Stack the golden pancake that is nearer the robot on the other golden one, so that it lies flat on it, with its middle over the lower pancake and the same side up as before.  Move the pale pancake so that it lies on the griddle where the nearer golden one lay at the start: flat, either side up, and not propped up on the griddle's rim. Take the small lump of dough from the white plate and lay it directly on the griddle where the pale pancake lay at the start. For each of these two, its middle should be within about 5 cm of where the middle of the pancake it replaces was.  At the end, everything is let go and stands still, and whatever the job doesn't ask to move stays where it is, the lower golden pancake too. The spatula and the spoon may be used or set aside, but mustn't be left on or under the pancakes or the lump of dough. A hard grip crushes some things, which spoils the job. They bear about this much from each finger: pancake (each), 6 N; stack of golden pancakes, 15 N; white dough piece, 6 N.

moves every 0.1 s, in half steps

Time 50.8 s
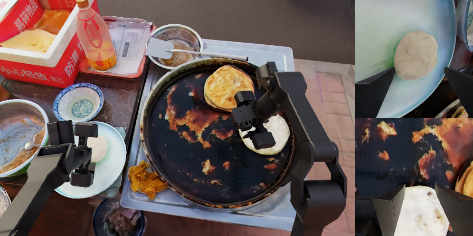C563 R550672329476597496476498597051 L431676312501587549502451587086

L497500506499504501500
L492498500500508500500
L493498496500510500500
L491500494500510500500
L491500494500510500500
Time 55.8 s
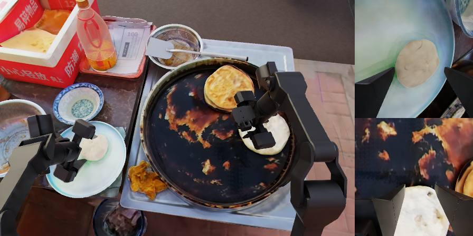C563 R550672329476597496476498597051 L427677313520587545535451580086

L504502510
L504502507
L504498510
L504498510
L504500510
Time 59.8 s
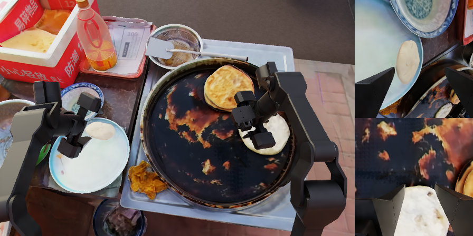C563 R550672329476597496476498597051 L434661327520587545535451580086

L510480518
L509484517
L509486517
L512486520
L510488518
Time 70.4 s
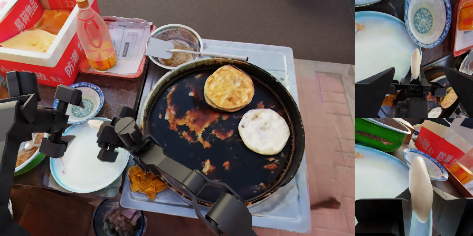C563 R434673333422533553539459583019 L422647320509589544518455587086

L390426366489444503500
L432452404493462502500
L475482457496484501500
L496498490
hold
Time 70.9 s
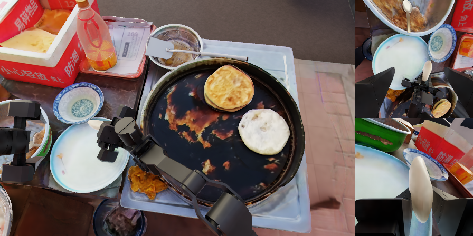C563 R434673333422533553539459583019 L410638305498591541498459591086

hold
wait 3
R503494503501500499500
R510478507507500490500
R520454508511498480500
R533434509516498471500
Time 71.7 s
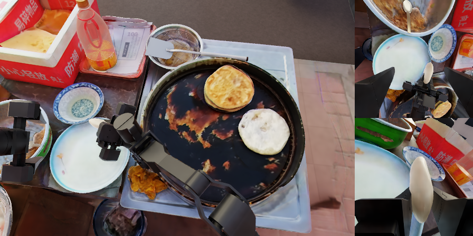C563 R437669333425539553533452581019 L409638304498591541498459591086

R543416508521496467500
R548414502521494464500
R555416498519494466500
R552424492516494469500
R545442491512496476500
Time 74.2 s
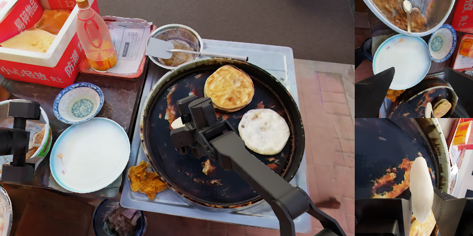C563 R505666334466571562470429564019 L409638304498591541498459591086

R525512491501500493500
R504500499
hold
hold
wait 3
R501512501
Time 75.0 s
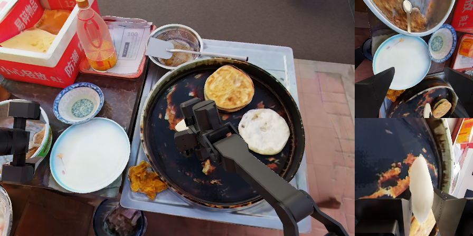C563 R507667334468571563468429563019 L409638304498591541498459591086

R504522504
R504532504
R507532504
R503530503
R504528501
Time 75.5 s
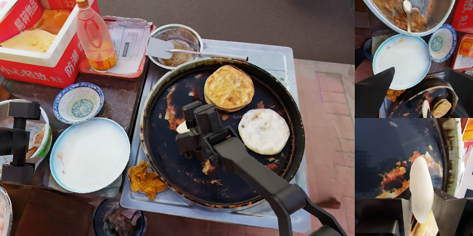C563 R508674334468571563469429564019 L409638304498591541498459591086

R500520506496500499527
R496516507491498494527
R501506496493498496527
R510502481494500497508
R515502473494500497506
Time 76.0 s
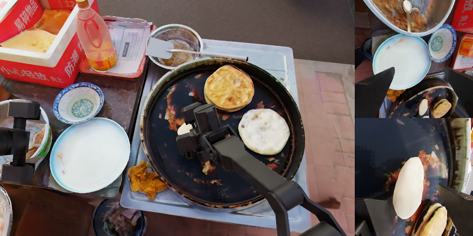C563 R509676333469574559467433566059 L409638304498591541498459591086

R515502470
R511504477496500499500
R511502480496500499513
R511498477496500499513
R514500471496500496505
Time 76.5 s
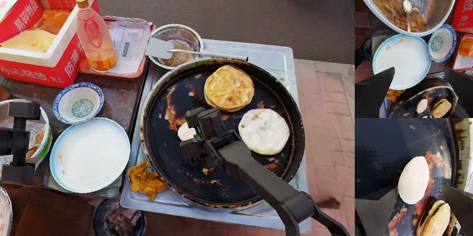C563 R512675327470576557466435568071 L409638304498591541498459591086

R514500471
R511500480496500499500
R508492486496500499508
R507480490499500499508
R505474489499500499505
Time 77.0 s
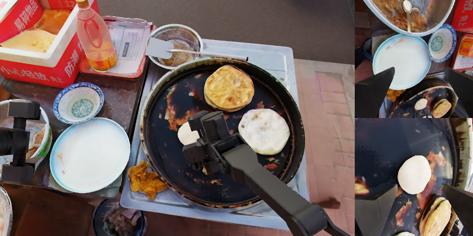C563 R514672323471578556465437570078 L409638304498591541498459591086

R505474489
R505474489496500499500
R505474489
R505472489496500499500
R504480490
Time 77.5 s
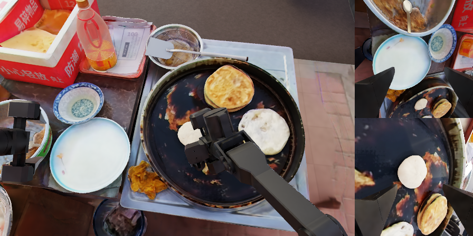C563 R515665321472579554465439571078 L409638304498591541498459591086

R504478490499500499507
R505478489497500497507
R507474490497500497505
R505474489
R505474489
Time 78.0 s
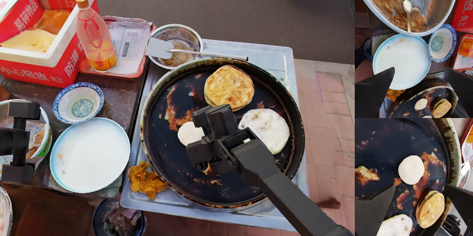C563 R516659318472581552464441572086 L409638304498591541498459591086

R507472490497500500500
R505476489
R506480491497500497500
R503490494
hold
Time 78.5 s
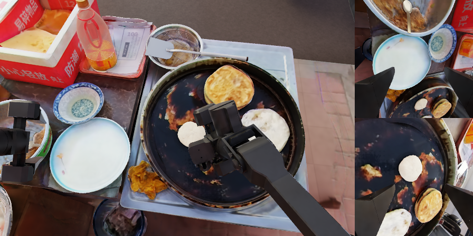C563 R517654317473581551464442573086 L409638304498591541498459591086

R501504499
R501504499
hold
R500504500
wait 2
L503510508
L513532529501502499500
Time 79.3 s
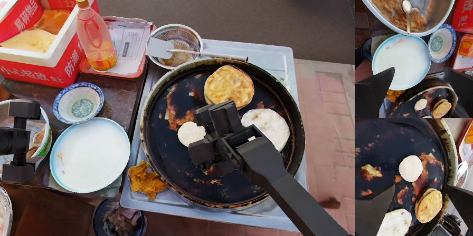C563 R517654316473582551463442573086 L410639306498591542499458591086

L529566553501504499500
L545596569500506500500
L558612573500508500500
L565614565501508499500
L567608551501508499500
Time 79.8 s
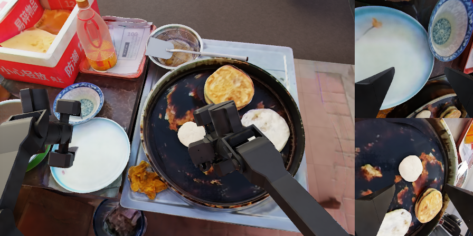C563 R517654317473582551463442573086 L423664321501591542504457590086

L556586534
L537556519500504500500
L513522507
L501504501
hold
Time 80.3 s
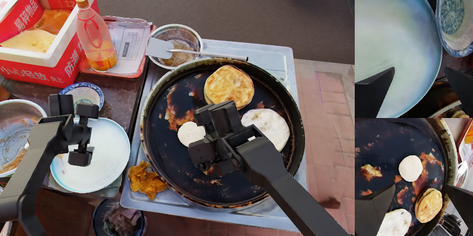C563 R517654317473582551463442573086 L429673324502590543506457590086

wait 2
L500506500
L500512500
L503516500
L500514500
L500512500
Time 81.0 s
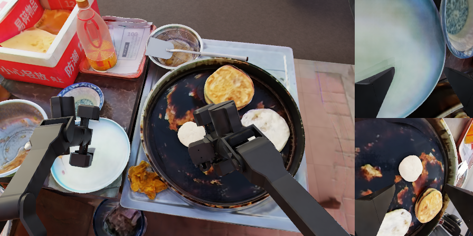C563 R517654317473582551463442573086 L429676324502590543506457590086

L500512500
L500512500
L500510500
L501508501
L500510500
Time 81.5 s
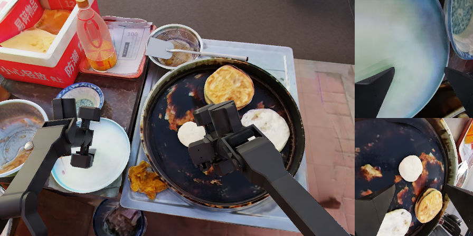C563 R517654317473582551463442573086 L429678324502590543506457590086

L500512500
L500512500
L500510500
L500512500
L500514500
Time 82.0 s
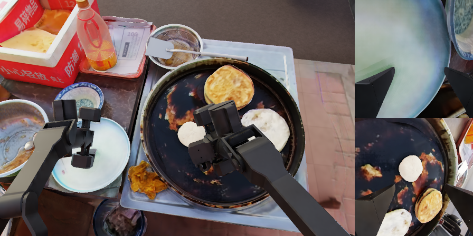C563 R517654317473582551463442573086 L429679325502590544506456590086

L501514499
L500510497
L500510497
L500512497
L500512497
L500512497
L500512497
L500510497
L500512497
L503512497
L503512497
L500512497
L500512497
L498512493
L497510489
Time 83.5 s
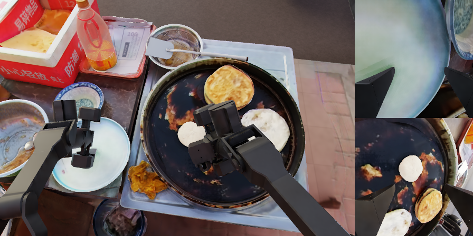C563 R517654317473582551463442573086 L429679325502589545506455589086

L496512487
L496512487
L491512486
L491512486
L491512486
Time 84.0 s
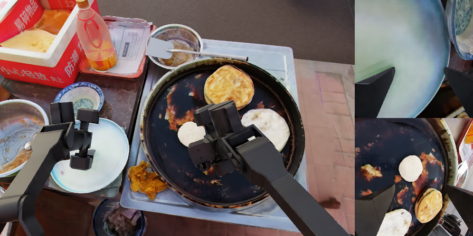C563 R517654317473582551463442573086 L428678323503589546506454589085

L494514486
L493512485
L495512485
L495514485
L494512486
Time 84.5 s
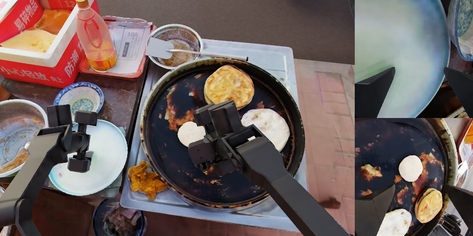C563 R517654317473582551463442573086 L427678322502589546506454589085

L496512487
L497512489
L497512492
L497512494
L497510494
L500512494
L498512493
L500510494
L498512493
L500512494
L498512493
L498512493
L498512493
L498512493
L500512494
L498512493
L498512493
L498512493
L500512494
L498512493
L498500493
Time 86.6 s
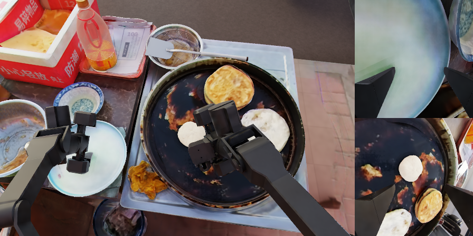C563 R517654317473582551463442573086 L427679321502589546506454589085

L501486496
L501480499
L501474501
L500470503
L500470500
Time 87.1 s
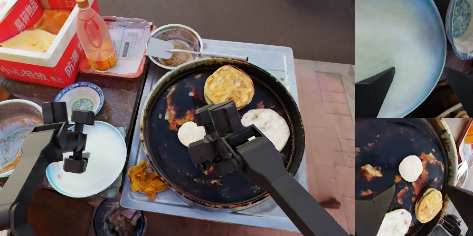C563 R517654317473582551463442573086 L426674320502590543506457590085

L499470501
L500476500
L500478500
L500474500
L501470501
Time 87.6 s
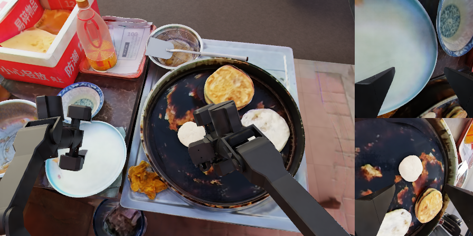C563 R517654317473582551463442573086 L426667320502590543506457590085

L501470501
L500478500
L500492500
hold
hold
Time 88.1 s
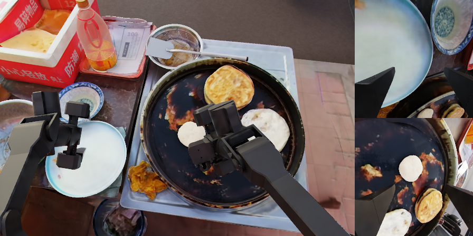C563 R517654317473582551463442573086 L427664320502590543506457590085

hold
hold
hold
hold
hold
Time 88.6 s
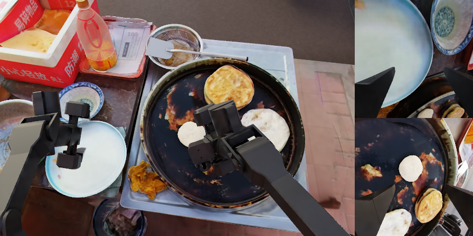C563 R517654317473582551463442573086 L426664320502590543506457590085

hold
hold
hold
hold
hold
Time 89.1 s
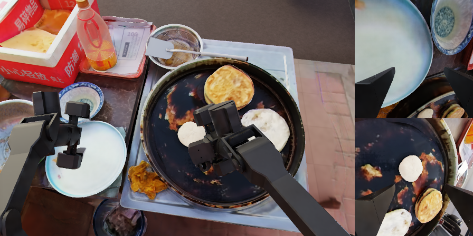C563 R517654317473582551463442573086 L426664320502590543506457590085

done
